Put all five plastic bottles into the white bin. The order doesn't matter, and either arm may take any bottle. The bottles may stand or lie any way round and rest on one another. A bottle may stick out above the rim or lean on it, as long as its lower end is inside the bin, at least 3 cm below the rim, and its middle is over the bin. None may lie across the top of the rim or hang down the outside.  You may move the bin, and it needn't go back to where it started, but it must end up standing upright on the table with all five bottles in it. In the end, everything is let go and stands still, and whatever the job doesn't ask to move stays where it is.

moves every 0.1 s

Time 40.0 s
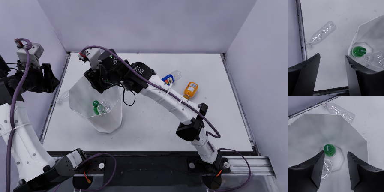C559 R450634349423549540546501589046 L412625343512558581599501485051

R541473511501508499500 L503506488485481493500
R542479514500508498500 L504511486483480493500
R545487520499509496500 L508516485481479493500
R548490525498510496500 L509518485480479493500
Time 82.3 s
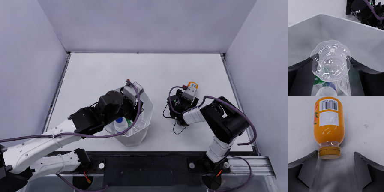C559 R566706369557529577582493443071 L495657331562546564573497431056

R493496514504498504500 L503515502
R494497513504498503500 L502515502500500501500
R494498512503498503500 L502517501
R495500511502499502500 L502518501499499501500
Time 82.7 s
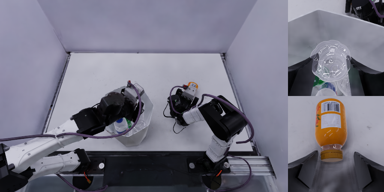C559 R566706371556528578582495443071 L495659331562547563573497431056

R495499510502499502500 L502515501
R494497509502499502500 L501512501
R494496509502499502500 L501509500
R494495509503499502500 L501508500
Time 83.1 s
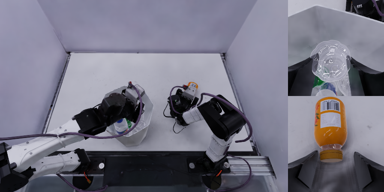C559 R567707371556529578582494443071 L495661331561547563573498432056

R494495509503499502500 L500508500
R494495509503499502500 L501507500
R494495508502499502500 L500507500
R495495506 L501503500
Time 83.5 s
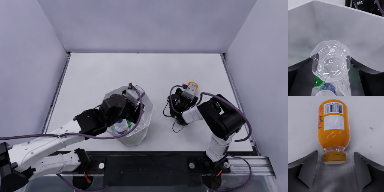C559 R566706372555528578582496443071 L495662331561548564573498432056

R497497503
hold
hold
hold
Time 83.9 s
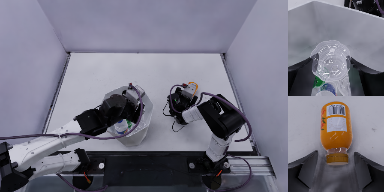C559 R565706373555528579583497444071 L495662332561547564573498432056

hold
hold
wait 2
R500500499500500500460 L499501500500500501526
R500500499500500500460 L499501500500500501526
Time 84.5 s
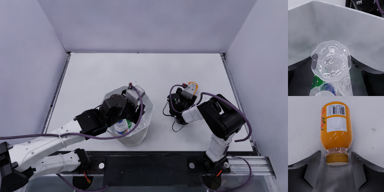C559 R565706373555528579583497444049 L495662332561547564573498432070

R501500499500500500460 L499501500500500501521
R500500499500500500463
R500500499500500500464 L500500499
R500500499500500500464 L500500499
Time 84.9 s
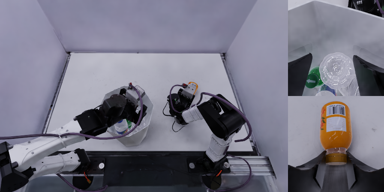C559 R565706373555528579583497444038 L495662332561547564573498432081

hold
hold
hold
R500486500 L494487499501499499500
R500472502500499498490 L490474497503498499500
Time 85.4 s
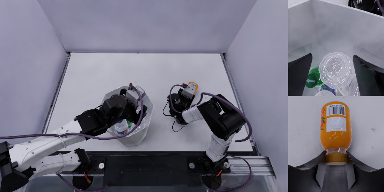C559 R565705373555528579583496444038 L495663331560548564574498432081

R492455503498493494490 L484453495505496497500
R482442505497487491490 L481435494507495495500
R474441506495482486490 L476426495509493493500
R469446504493479483490 L470430497508492494500
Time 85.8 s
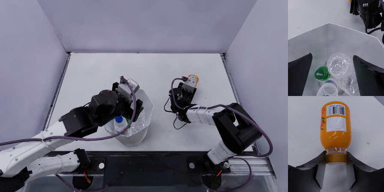C559 R561688374548525584587492452038 L491644330560539570576499435081

R467454502491477480490 L463441500507491496500
R469457501490476479490 L458447502506490497500
R469457501492476479490 L455460504506489498500
R469455501493476480490 L453470505505488498500
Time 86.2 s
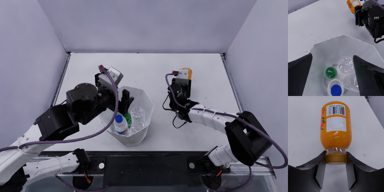C559 R553675375534524591593474473038 L481627331555530578582498443081

R476468501495482485490 L466484503504491499500
R476468501496481484490 L465491503503491499500
R475467500496480483490 L462492503504490498500
R469460499497477482490 L453494504504487497500
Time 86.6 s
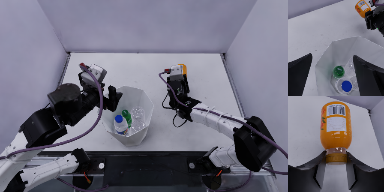C559 R547668374521525594591459491038 L469623332546526585588497453081

R465452499499475483490 L452500503504487497500
R465452498500475483490 L454505500503487497500
R465455497499475482490 L457508499503487497500
R465458495499475481490 L460510499503488498500
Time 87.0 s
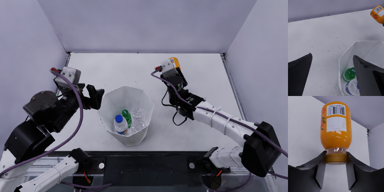C559 R537655374504525597583446511038 L452622332530518594595494470081

R464459494500474480490 L461511498502487497500
R465460491501474481490 L465508497503488497500
R465460490501474481490 L471505496504490497500
R465459488502474482490 L485505497503495498500
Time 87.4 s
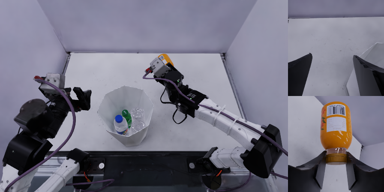C559 R529647372488527596570434527038 L440624332516515598599492486081

R464459487503474482490 L495502499
R465462484503474482490 L504499501501503499500
R465464482504474482490 L505498501501503499500
R465465480504474482490 L505498501501503499500
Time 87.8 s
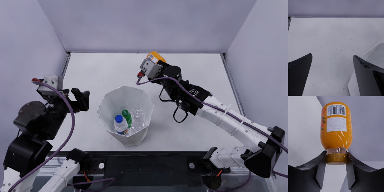C559 R519635368469530590547422542038 L438625331513515598599491488081

R465466479504474482490 L504498501
R466467478504474482490 L503498502
R466470478504474482490 L502498502
R466476477504474481490 L501499502
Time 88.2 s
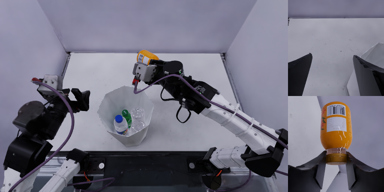C559 R511624361454532583524415547038 L439625331515514598599491486081

R465481477503474480490
R466483475503474480490
R467483474503474481490 L500502501
R470484472503474481490
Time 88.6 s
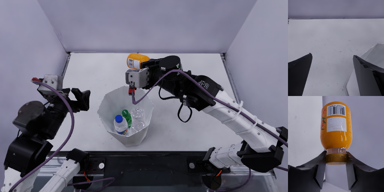C559 R504618355443538573502412547038 L439625332515513598599491486081

R471485471503474481490
R473488470502474481490
R474491468502473481490
R476496467502473481490
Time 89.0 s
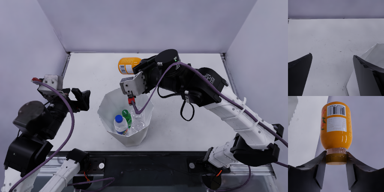C559 R497611347435546561477412542038 L439625332515513598599491486081

R477499466502473481490
R479503465502473481490
R480505466502474482490
R485508474501479486490
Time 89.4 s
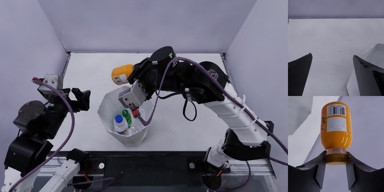C559 R492608337431556545453417531038 L439625332515514598599491486081

R487509476501481487490
R488509478501483489490
R487506478501484490490
R487506480500485492490
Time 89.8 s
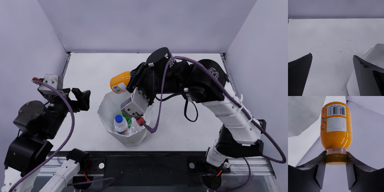C559 R490609331431563536441423522038 L439625332515514598599491486082

R489507484500487493490
R490508485500488494490
R490507485500489494490
R489505485500489496490
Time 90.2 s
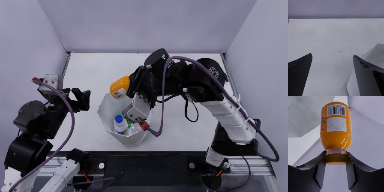C559 R490610328432567531435426517038 L439625332515514598599491486081

R488504486500489496490
R490506489500492497490
R490504492500493498490
R491505494499495499490
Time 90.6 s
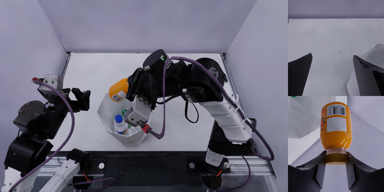C559 R489610326433569528432428513038 L439625332515514598599491486082

R492505495499496499490
R491504496499496500490
R491503496499496500490
R491503497499497500490
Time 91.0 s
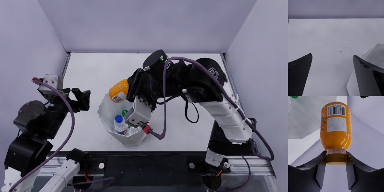C559 R489611325433569527431428512038 L439625332515514598599491486082

R492503498
R495501499
R499497500
R501495500
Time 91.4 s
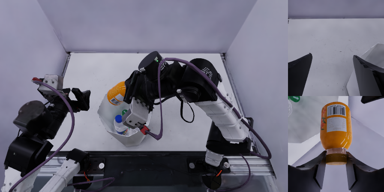C559 R487613325433570524430429512038 L439625332515514598599491486082

R501495500
R501495500
R501495500
R501496500
R501497500
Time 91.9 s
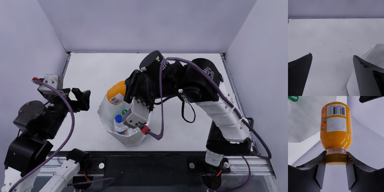C559 R487612325432569525431429512038 L439625332515514598599491486082

hold
hold
R497509501499500497504
R493518502498500494500
R489531504497501490500
